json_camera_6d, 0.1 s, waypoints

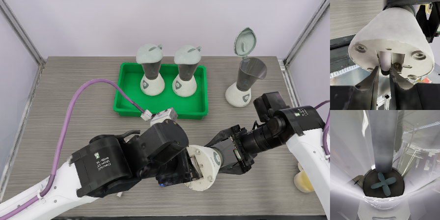R 127 128 621, -71 41 57, 38 91 -19, 62. L 62 148 545, 58 12 81, 79 -34 -52, 13. Camera 850, 1 -50 -86
{"right": {"position": [0.127, 0.128, 0.621], "rotation": [0.594, -0.082, 0.800, 0.379, 0.906, -0.188], "gripper": 0.062}, "left": {"position": [0.062, 0.148, 0.545], "rotation": [-0.209, -0.934, 0.289, 0.787, -0.336, -0.517], "gripper": 0.013}}

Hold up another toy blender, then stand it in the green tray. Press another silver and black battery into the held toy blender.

{"right": {"position": [0.127, 0.133, 0.620], "rotation": [0.596, -0.066, 0.800, 0.387, 0.897, -0.215], "gripper": 0.022}, "left": {"position": [0.066, 0.148, 0.550], "rotation": [-0.260, -0.922, 0.285, 0.793, -0.373, -0.482], "gripper": 0.000}}
